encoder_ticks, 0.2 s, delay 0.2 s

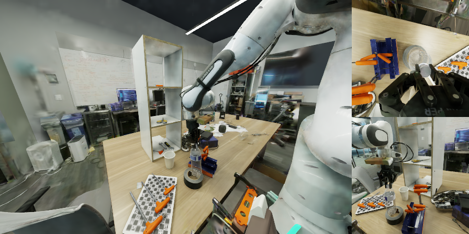R joints 11 0 -3 -141 -2 130 -7, 420 50 268, -20 -4 -98, -26 96 1, 27. Camera 49 459 597, 78 -56 -27, -58 -81 0
2168,2045,2011,444,2027,3533,1965,27

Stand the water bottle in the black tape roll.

2168,2022,2015,385,2032,3627,1979,0
